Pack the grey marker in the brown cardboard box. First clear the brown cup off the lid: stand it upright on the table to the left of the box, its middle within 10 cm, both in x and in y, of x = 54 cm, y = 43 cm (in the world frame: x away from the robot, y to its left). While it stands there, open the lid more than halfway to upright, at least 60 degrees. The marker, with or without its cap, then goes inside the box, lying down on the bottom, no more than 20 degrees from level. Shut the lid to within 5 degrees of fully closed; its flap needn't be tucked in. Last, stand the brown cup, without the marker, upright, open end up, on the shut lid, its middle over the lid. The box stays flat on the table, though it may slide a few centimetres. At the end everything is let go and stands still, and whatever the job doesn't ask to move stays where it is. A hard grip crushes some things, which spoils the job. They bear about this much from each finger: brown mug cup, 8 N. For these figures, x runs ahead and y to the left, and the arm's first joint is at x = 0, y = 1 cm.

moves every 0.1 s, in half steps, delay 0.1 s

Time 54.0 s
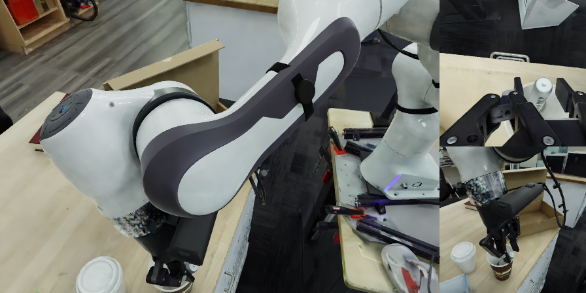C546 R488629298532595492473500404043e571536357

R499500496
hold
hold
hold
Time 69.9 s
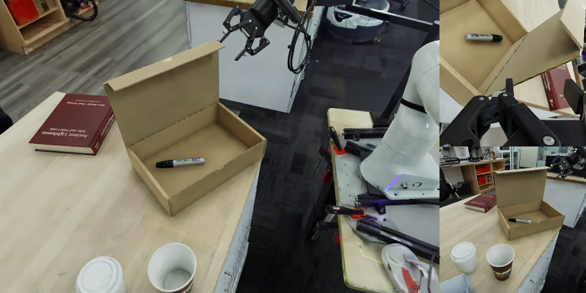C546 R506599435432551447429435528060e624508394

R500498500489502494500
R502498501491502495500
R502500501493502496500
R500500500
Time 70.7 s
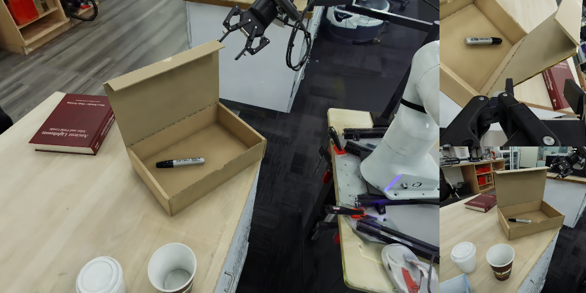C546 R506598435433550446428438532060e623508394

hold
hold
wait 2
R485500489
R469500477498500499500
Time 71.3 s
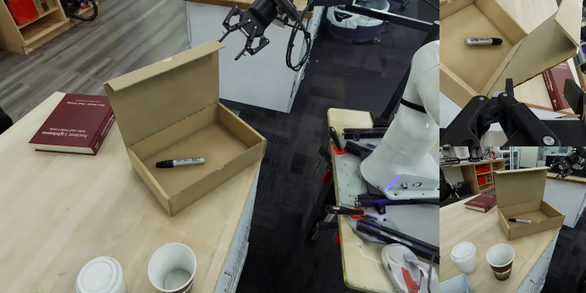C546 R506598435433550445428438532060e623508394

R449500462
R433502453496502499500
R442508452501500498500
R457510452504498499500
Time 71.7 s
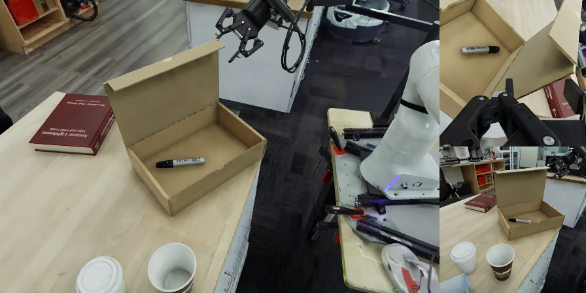C546 R500597428434549443427439532060e621508394

R484512457510492503500
R504510461512490508500
R521510461515486511500
R535512457517482512500
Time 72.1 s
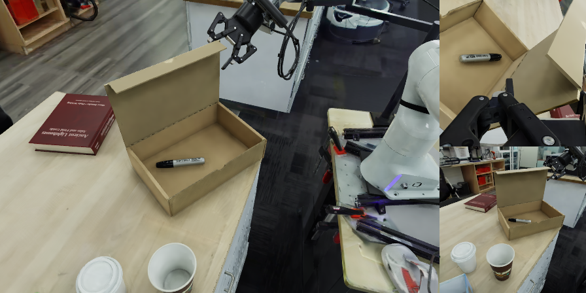C546 R496599422437550441426438527060e620508393

R548516444520476515500
R559520435524472516500
R566528425525468521500
R572536420527464521500
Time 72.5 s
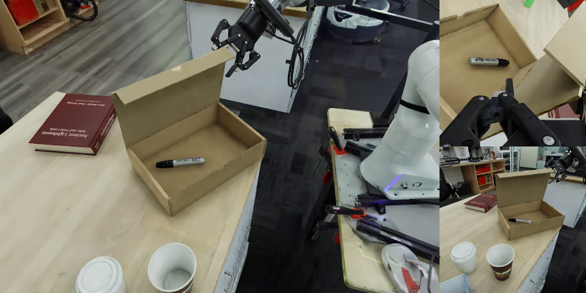C546 R500601415440551438427433515060e622508393

R561532434524470518500
R560540438523470520500
R560546439524468523500
R552542450521472519500
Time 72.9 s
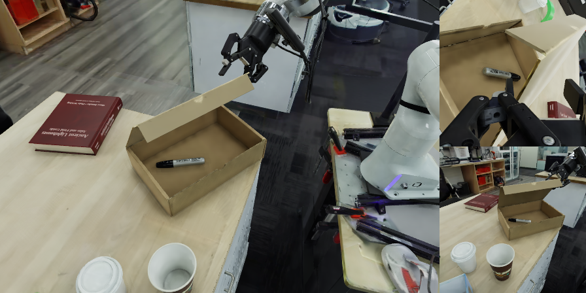C546 R507607405446551433432426498060e626508392

R552552450523470520500
R553558448524468523500
R546552456521472519500
R545562460521470519500
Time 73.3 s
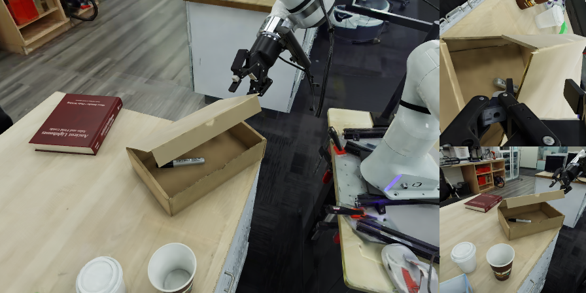C546 R513614398451552430441421483060e626508392

R541568465520468521500
R531558474518474516500
R528558480516476516500
R525554483514478515500
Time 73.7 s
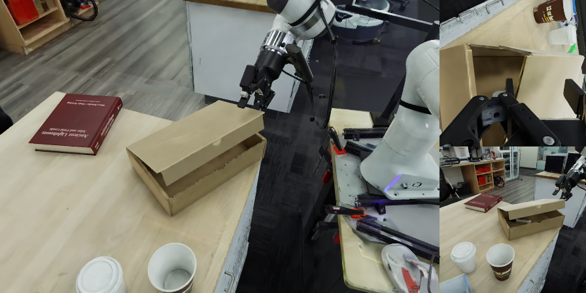C546 R518621393456553428450419471060e623508392

R526546492512480514500
R530540497510484514500
R532528506507488511500
R532516510503492509500
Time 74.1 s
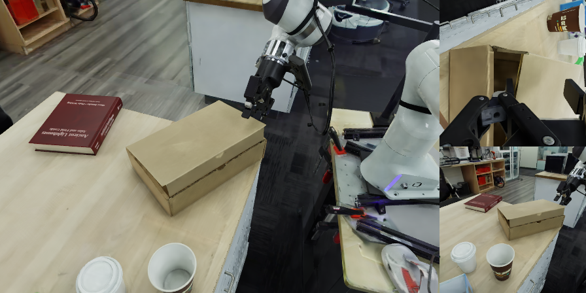C546 R520628392460555427456418463060e619508392

R532508510504494508500
R530506510502494507500
R530504510503494505500
R532504510503494505500
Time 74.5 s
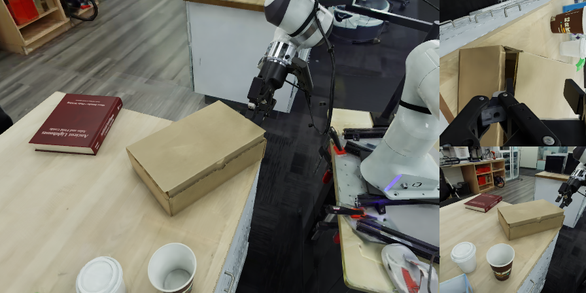C546 R522629394459555427457418462060e619508393

R534504511503494505500
R529504507503494505500
R526502504503494505500
R523502499503494505500
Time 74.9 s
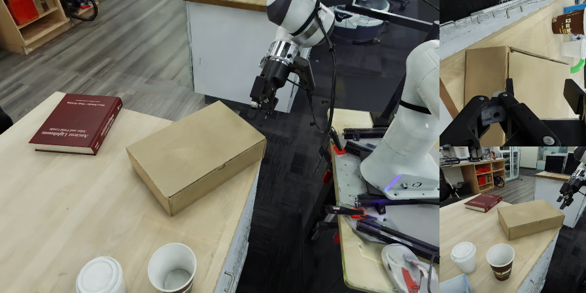C546 R524630395460555427458418462060e619508393

R521502499503494505500
R520502498503494505500
R520502498503494505500
R517500499503496505500
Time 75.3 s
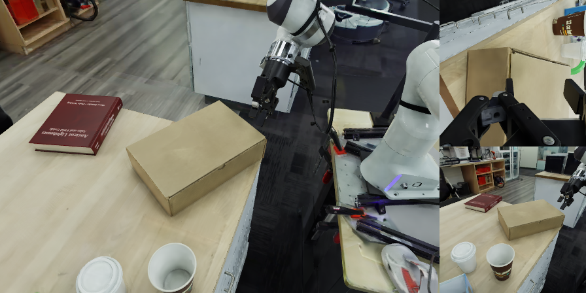C546 R525630395460555426458418461060e619508393

R511498497
R505496497
R501494496
R499494496
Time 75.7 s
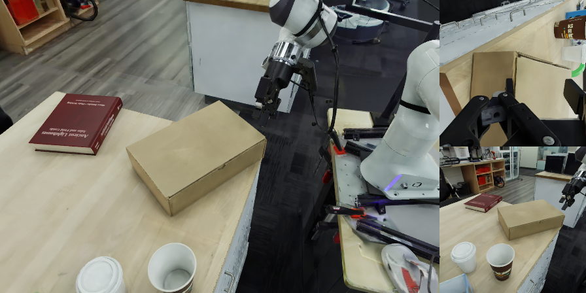C546 R527630396460555426460417460060e620508393

R499496497
hold
hold
R499504502
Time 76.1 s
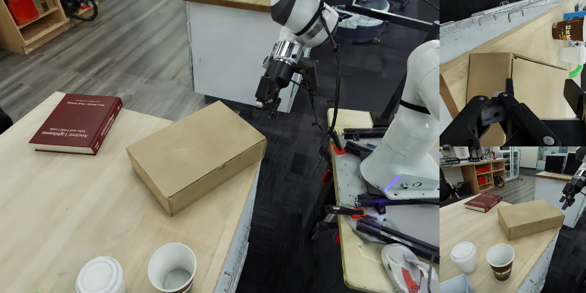C546 R527629395460554426461417460060e621508393

R499504502
R499504502
R497504501
R497504501
R497504501
R497504503
R497502501
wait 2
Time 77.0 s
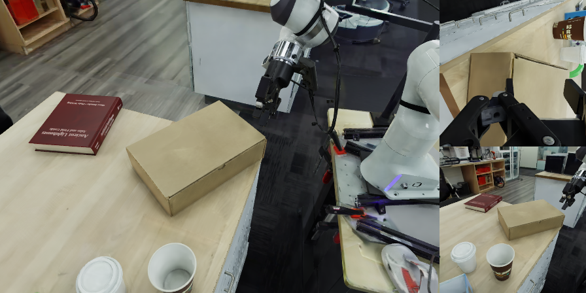C546 R527630395460555426461417460060e621508393

hold
R493486489497504495528
R488470477495506490528
R479452462490510484525
R472438449489512482515
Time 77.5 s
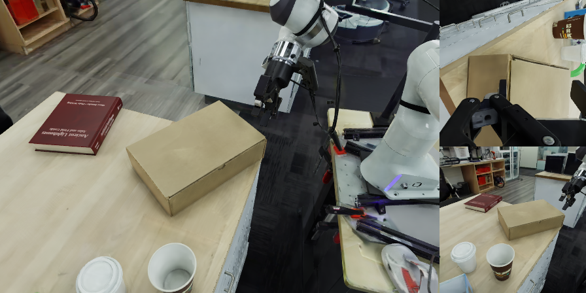C546 R526629394461555426457418462078e622508393

R465438434486516479505
R461444424483520474500
R458460415480524470500
R454474409477526467500
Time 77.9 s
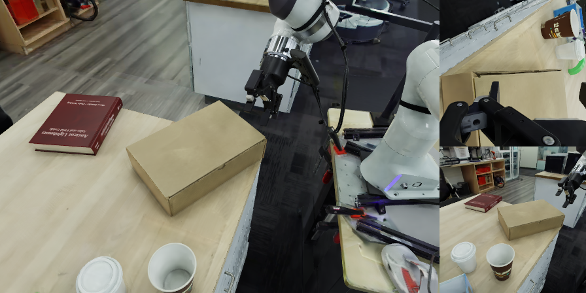C546 R521621385463555426444423470088e626508390

R454488407476528465500
R454498407474528464500
R465500434481520475500
R464506436481520473500
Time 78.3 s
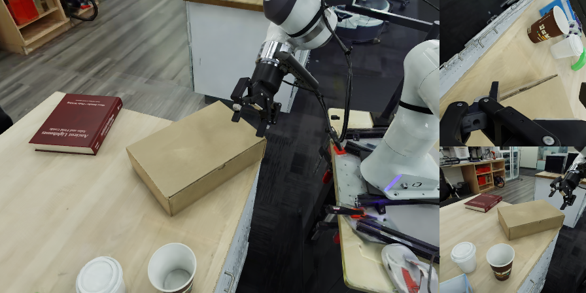C546 R516619372463554424428432486088e626508389

R456508433480524470500
R460506447482520477500
R455506437481520475500
R449506431480522470500
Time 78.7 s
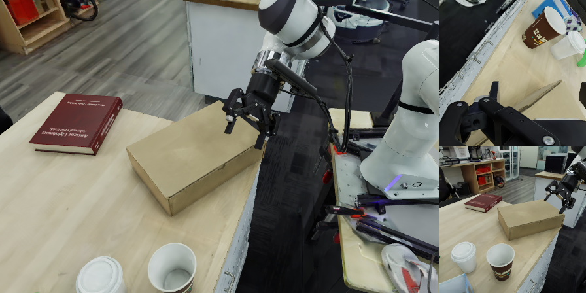C546 R512620363463553423419441498088e624508387

R455504445485518476500
R451506436483518474500
R445506430480522470500
R453506445482518477500
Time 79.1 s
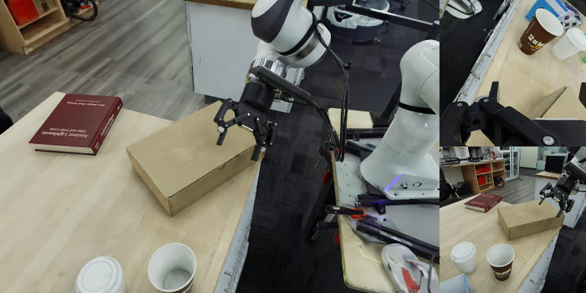C546 R508620354464552423412453510088e620508386

R451510436481518475500
R447512430480522470500
R453510443485518476500
R450516433485518476500
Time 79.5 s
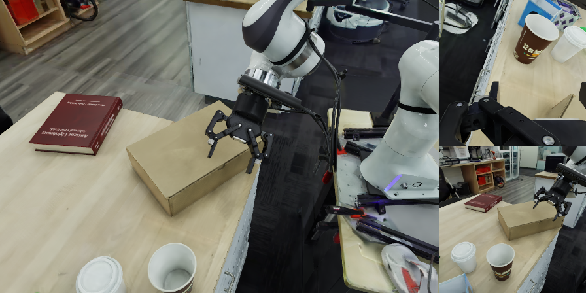C546 R503621345464550422408467522088e615508384

R446522428483518475500
R451522438484516478500
R448534433486516479500
R445542430486516479500
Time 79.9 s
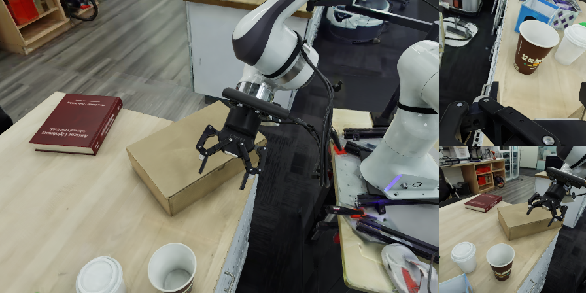C546 R499623336464549421407480530088e609510381

R447542430485516481500
R447548430487514483500
R449548437488512484500
R451544444492512487500
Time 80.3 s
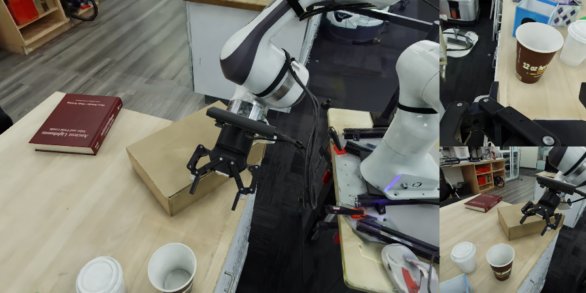C546 R494628326464548420407491537088e601512378

R455538452493510489500
R465526466494508494500
R468522471494508494500
R470518476495508496500
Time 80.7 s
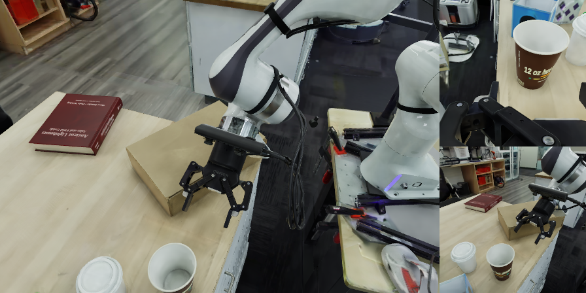C546 R491633320464548420408497539088e594515375

R472516476495508496500
R474516475495506496500
R476518476495506496500
R476518477495506496500
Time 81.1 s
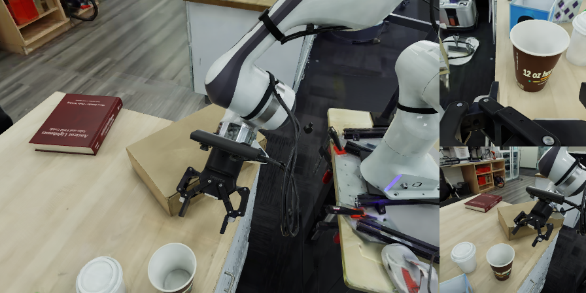C546 R489635318463548420409499541088e591516374

R476518477497506497500
R477516480497506497500
R480512483496506499500
R481508488
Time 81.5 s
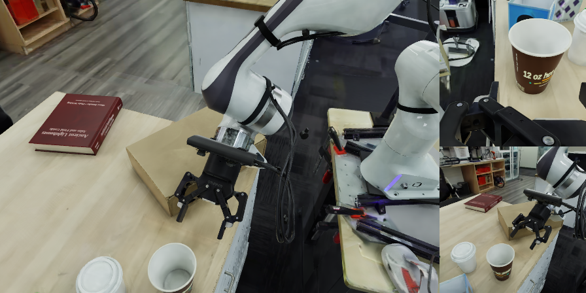C546 R488636316463548420409501542088e589517373

R484506491
R484504491
R486504491
R488506492
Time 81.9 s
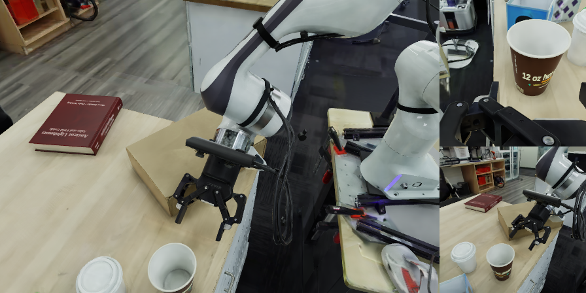C546 R487636315463547420410502543088e589518373

R491506495
R494504500
R497502503
R499500504
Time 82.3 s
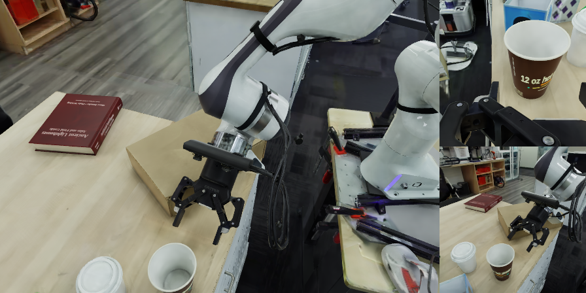C546 R486637314462547420410502544088e587518372

R501498504
hold
hold
hold
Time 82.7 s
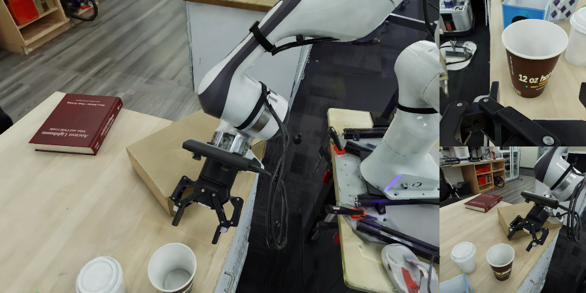C546 R485638315462547420410502544088e587519372

R503498499
R503498499
hold
hold
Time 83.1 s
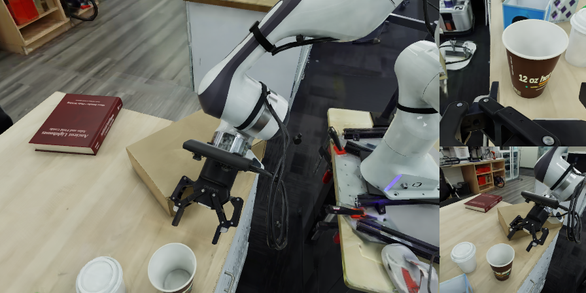C546 R485638315462547420410501544088e587519372

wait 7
R496506486
R488514473
R479524453502498501500
R469534441
R468536450
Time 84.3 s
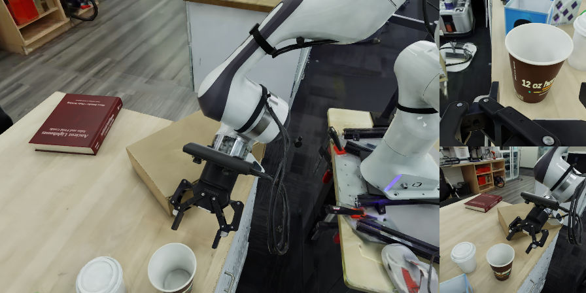C546 R485638311462546420410501544088e586519371

R465538453
R465534459
R467528464
R469524467
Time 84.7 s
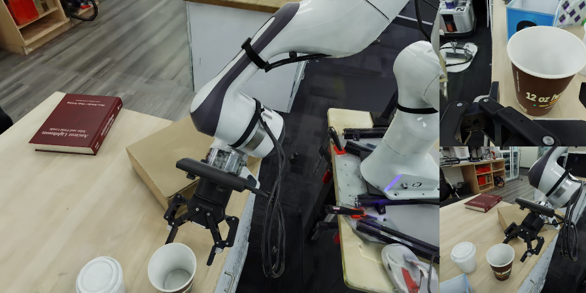C546 R482641305462546420410501543088e583522368

R472522470
R473520472
R476518476
R478518476
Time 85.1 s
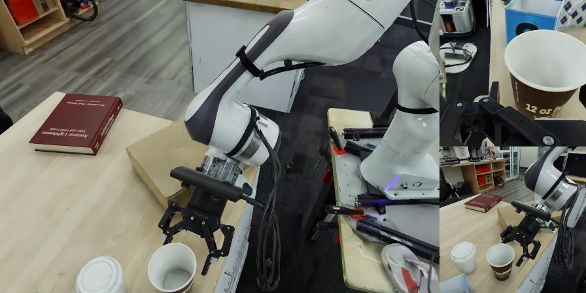C546 R480642301462546420410501543088e580524366

R478518476
R478518476
R481516481
R483516486
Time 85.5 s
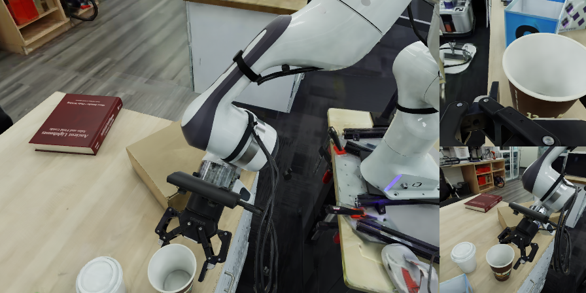C546 R479643298462546420410501543088e579525365

R486514491
R487514494
R489512494
R489512494
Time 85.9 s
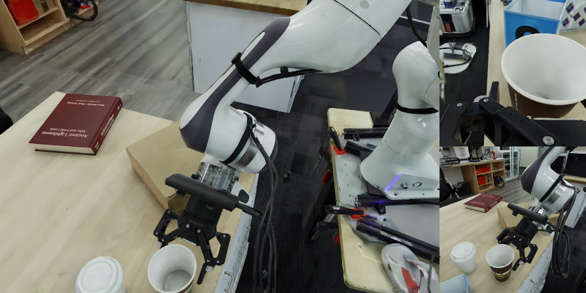C546 R478643297462546420410500543088e579526364

R491512495
R492508498
R494504500
R496500501
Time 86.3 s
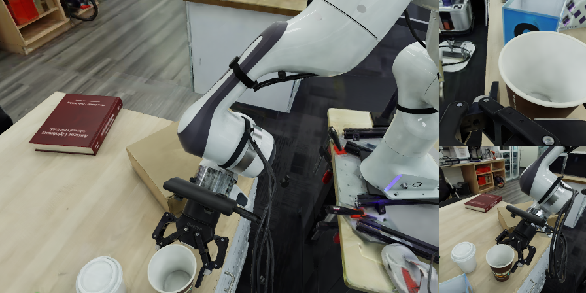C546 R477645297462547420410500543088e578527364

hold
R501496503
R501498503
R504498501
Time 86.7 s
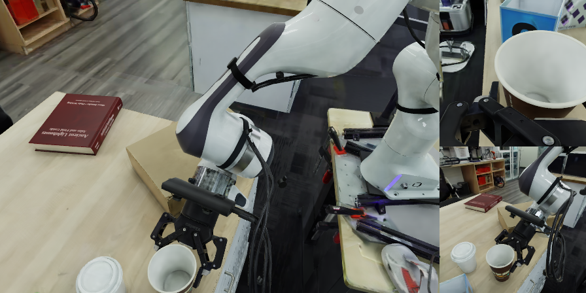C546 R476645297462547420410500543088e577527364

R504498501
R504498499
R504498499
R504498501
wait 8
R504498499500498500493
R505498497500498500493
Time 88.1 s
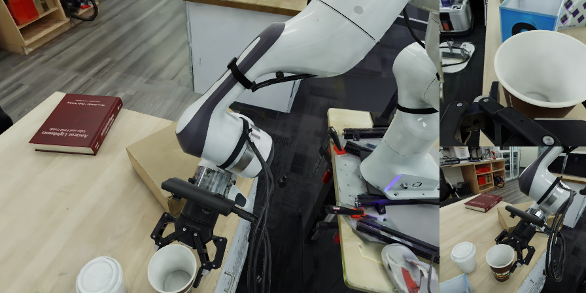C546 R477645297462547420410501544087e577527364

R505490497500498500495
R505482497
R505472497
R505466497
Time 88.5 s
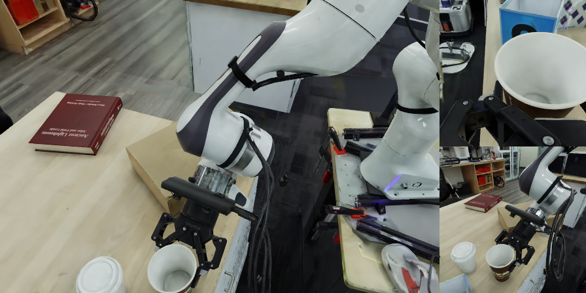C546 R476644297462547420410501544081e578527364

R507464498
R507464498
R508468501
R509472499
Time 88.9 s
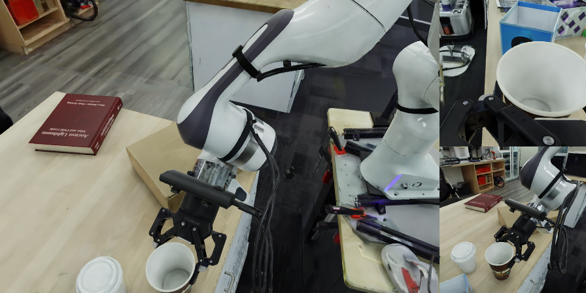C546 R476638297461546420410501544081e580525365

R509484499
R507492498
R507500498
R507502498
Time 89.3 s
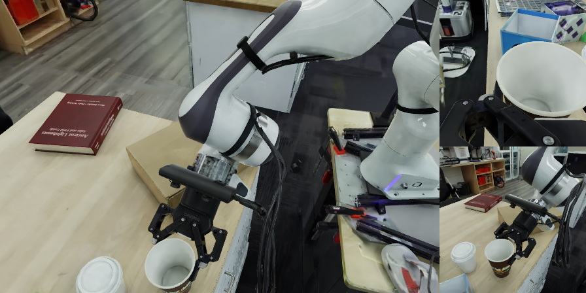C546 R477635297461546420410501544081e582523366

R505504497
R505502497
R503502497
hold
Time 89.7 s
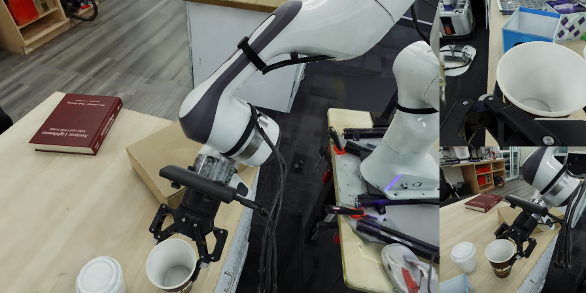C546 R477636297462547420410501543081e582523366

hold
hold
hold
R499482502
R499464504
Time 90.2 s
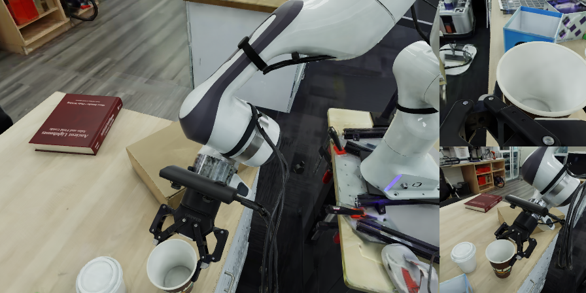C546 R477635297463547420410501543081e583523366

R500438506
R501420511
R504410520
R508408528
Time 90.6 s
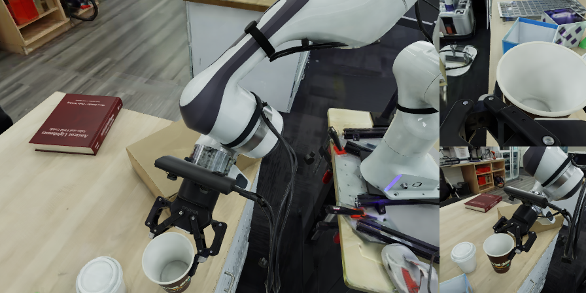C546 R476627297463547420410501543081e586520367

R509422549
R511434569
R511458588
R515474597
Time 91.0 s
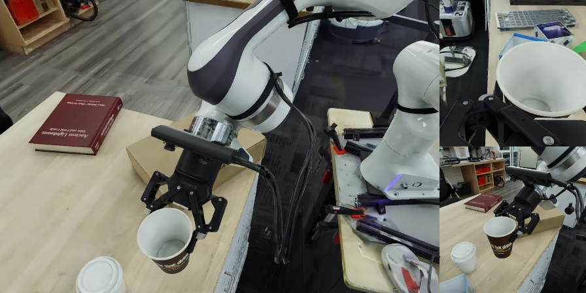C546 R476615303462548421410500543081e593516371

R515486585496496499500
R517494585494494498500
R515496585494494498500
R515496585494494498500
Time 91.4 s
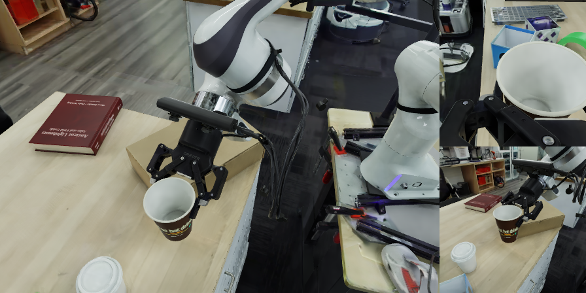C546 R477613319462549421410500543081e598513376

R513496588496496501500
R513494590496496501500
R514492587496496501500
R513492588495494503500
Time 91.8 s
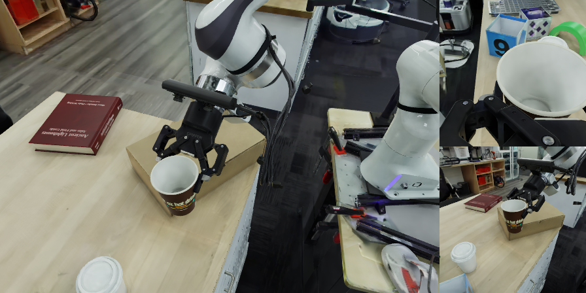C546 R478614331463549421410500543081e599513379

R513492588495494503500
R511492588495494503500
R511494590495494503500
R511494590495494503500
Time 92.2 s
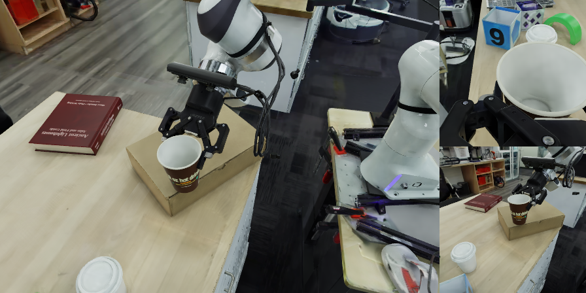C546 R479613347464549421409501542081e599512383

R508494587496494505500
R505496588496494505500
R503496589496492505500
R500498584496492507500
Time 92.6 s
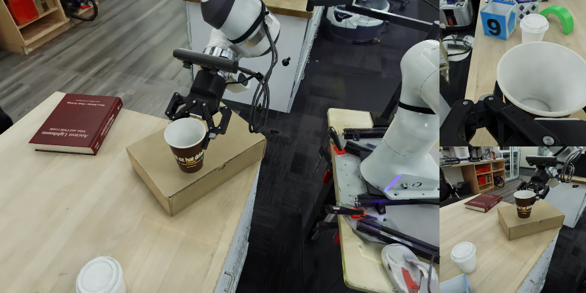C546 R481613359465550421409503542081e599512385

R494504576498492508500
R492510565498492508500
R489514553498492506500
R488516544498492506500
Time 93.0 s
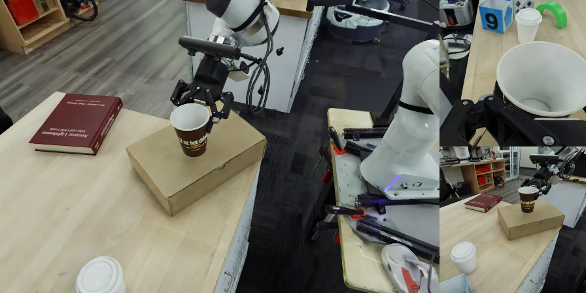C546 R483613370465549420409502542081e599513388

R488514532498492506500
R487514527498492508500
R488512523498492508500
R490512524498494508500
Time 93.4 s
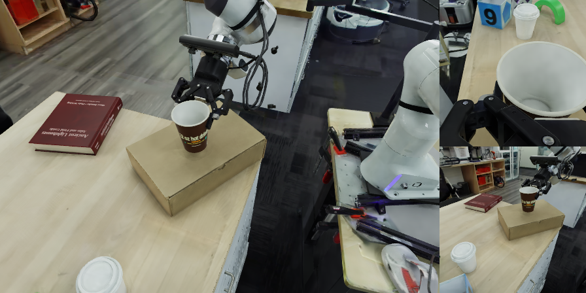C546 R483614374465549420409503541081e597513389

R489512526498494506500
R489512526498494506500
R490512524498492508500
R489510520498492508500
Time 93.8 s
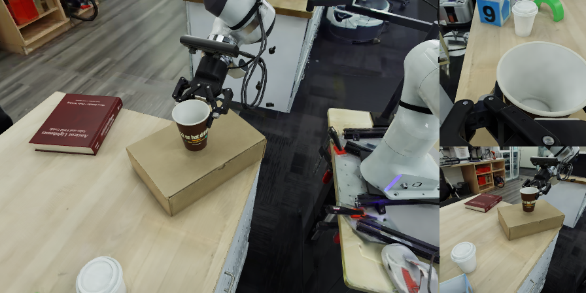C546 R483616377465549420409503541081e596514389

R489508515498494508500
R490506511498494506500
R489504507498494506500
R489504507498494508500
